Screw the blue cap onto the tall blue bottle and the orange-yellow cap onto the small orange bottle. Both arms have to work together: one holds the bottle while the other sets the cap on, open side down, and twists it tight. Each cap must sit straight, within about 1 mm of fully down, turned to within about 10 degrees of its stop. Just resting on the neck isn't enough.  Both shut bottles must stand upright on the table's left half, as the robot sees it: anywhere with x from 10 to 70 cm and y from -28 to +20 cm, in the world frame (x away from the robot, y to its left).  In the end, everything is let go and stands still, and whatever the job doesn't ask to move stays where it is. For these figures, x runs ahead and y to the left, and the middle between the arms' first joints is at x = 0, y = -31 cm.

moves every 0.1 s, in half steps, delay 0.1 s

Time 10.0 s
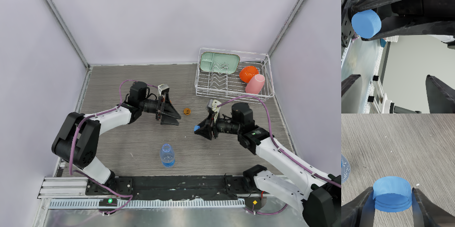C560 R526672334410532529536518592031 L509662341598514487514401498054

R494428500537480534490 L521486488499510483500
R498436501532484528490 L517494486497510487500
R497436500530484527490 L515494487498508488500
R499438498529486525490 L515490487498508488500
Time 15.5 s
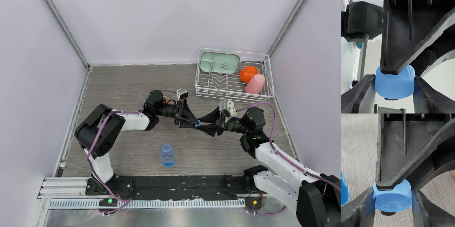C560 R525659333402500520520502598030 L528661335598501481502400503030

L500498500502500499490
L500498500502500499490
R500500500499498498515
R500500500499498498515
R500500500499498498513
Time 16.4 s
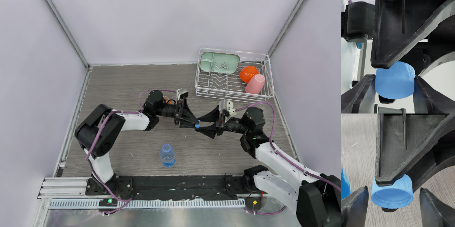C560 R525660333402502520520505598044 L528661335598501481501400503030

R521492497506500500540 L470498505495496504490
R542494491506498500540 L441496511492492506490
R539494490506498500531 L441496508492492506490
R516524466503484497505 L433490502483484511490
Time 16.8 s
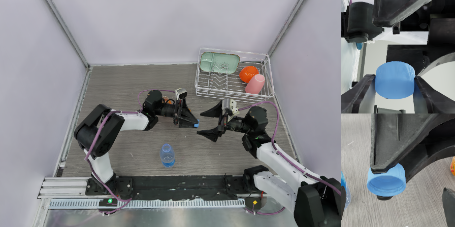C560 R531658335403501523523502597085 L524661337599502485503400505030

R494558447499470496500 L438484492477480517490
R490564448496472495500 L451492486477484517490
R474572448496470495500 L455494491476482518490
R459564448502468496500 L457504499473478520490
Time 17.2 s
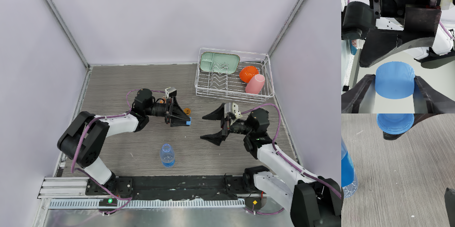C560 R531666330401503513514505599087 L518656337600504492505401510030

R448564447506464498500 L455514499467476523490
R448572447506466498500 L451510497467474523490
R449570452509468498500 L451508497467472523490
R451562455513468500500 L451512497467474523490
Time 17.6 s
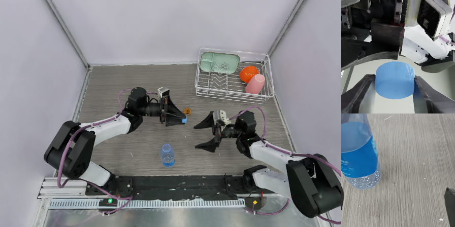C560 R522677323400506495496509600087 L513653338599512502511403521030

R450558456516468500500 L451516497464472525490
R450558456516470500500 L449520496461472525490
R455550459515472503500 L451522495463474524490
R456544467515474503500 L446516496461470525490
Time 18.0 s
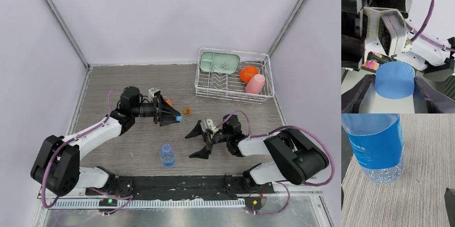C560 R515689316403509478479510597087 L507652338597521513516407533030

R457536474517476504500 L441514495458466528490
R466516484516482507500 L436508496455464528490
R479502491514490507500 L435496498456462529490
R492492496512496508500 L435494500456462529490
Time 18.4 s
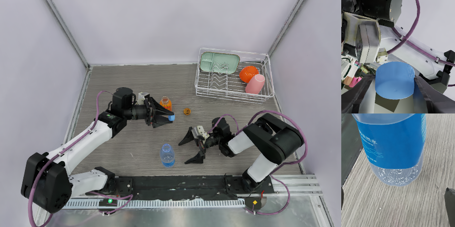C560 R511694313405511470471508595087 L500651339592533523519414548030

R495490497511496507500 L434498496454460529490
R495492497508496504500 L431504493454460529490
R496496493505496503500 L431508490451460529490
R496496493 L430504489454460529490
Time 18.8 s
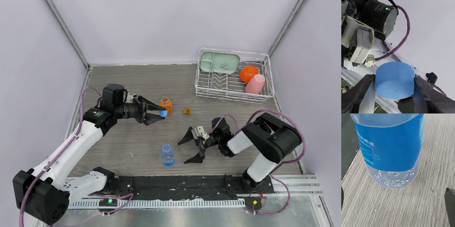C560 R510694313405510470470504595087 L492648340582547533518425563030

R499496493 L430504489454460529490
R500498494 L427504486454460529490
R502500496 L428504483452460527490
L426504481452460527490
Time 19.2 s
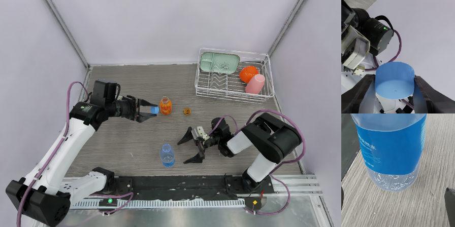C560 R509693313405509469469502595087 L482644341567563539512439579030

L429508481451460529490
R502500496 L429512481448460528490
R502500496 L429514479448460528490
L444518477458470522490
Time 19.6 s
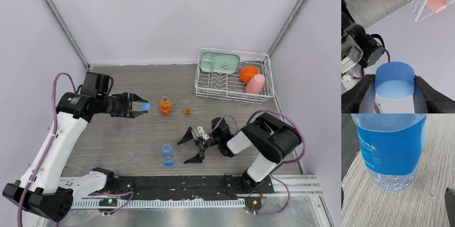C560 R509693313405509469469502595087 L474641342554575539504452587030

L448518473462472520490
L453518472463474518490
L454510476465474517490
L461510478470478515490
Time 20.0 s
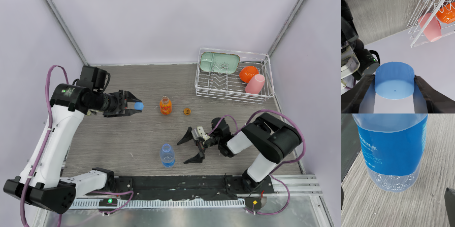C560 R510693313405509469469502595087 L468640342541585535495464593030

L464512476473480512490
L467512473475482511490
L466508476475482511490
L468506478475484511490
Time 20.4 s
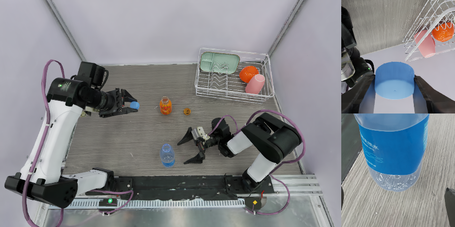C560 R510693313406509469469503595087 L465639342535588532490470595030

L468508478475484511490
L472510476478486508490
L478512474481490506490
L484512475485492504490
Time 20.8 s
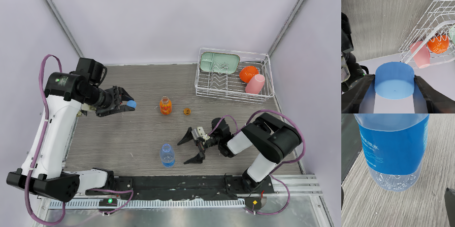C560 R510693313406509469469503595087 L462639342530591529485474596030

L488510476487494503490
L489510478487496503490
L490510479488496502490
L492508481490498501490
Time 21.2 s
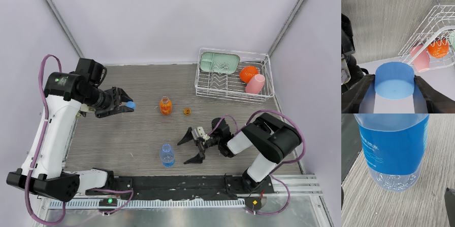C560 R510693313406509469469502595087 L461639341528592527485477596030

L494504487493498501490
L498502491
L500500494
hold
